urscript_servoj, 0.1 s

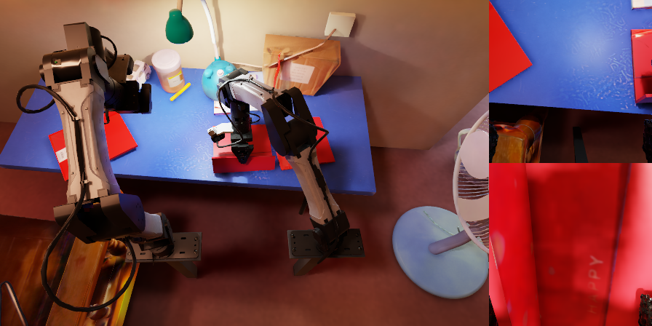R joints 33 137 111 -85 -11 -62, 296 2 34, -40 -2 -92, 91 3 -40, 86. L joints 12 78 98 -85 7 10, 274 271 309, 43 -2 -90, -1 -100 2, 94. Camera -197 2 884, 47 -1 -88, -2 -100 0
servoj([0.5748, 2.3912, 1.9428, -1.4847, -0.1979, -1.0833]) # right
rq_move(22) # right
servoj([0.2062, 1.3582, 1.7056, -1.4799, 0.1151, 0.1823]) # left
rq_move(0) # left

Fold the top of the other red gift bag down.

servoj([0.5527, 2.4469, 2.0123, -1.5176, -0.1876, -1.1154]) # right
rq_move(16) # right
